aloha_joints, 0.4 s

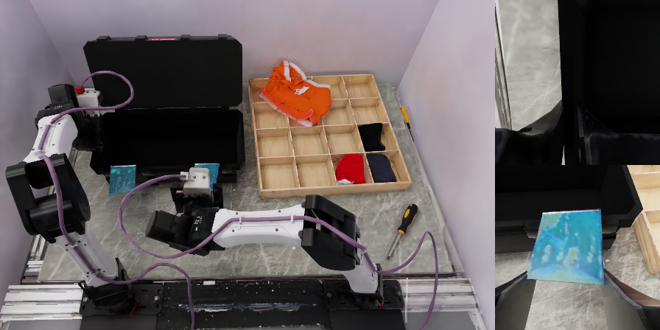R joints 79 119 90 -33 74 58, 239 103 145, 97 -6 -24, -5 -100 4, 65. L joints 17 104 80 -38 7 14, 404 414 101, 49 1 -87, 2 -100 0, 11. Camera -180 16 949, 52 -3 -85, -2 -100 2
[0.296, 1.813, 1.401, -0.667, 0.129, 0.245, 0.13, 1.374, 2.069, 1.573, -0.577, 1.286, 1.020, 0.74]

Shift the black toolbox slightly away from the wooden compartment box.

[0.357, 1.805, 1.396, -0.677, 0.140, 0.267, 0.05, 1.375, 2.092, 1.585, -0.451, 1.273, 0.910, 0.65]
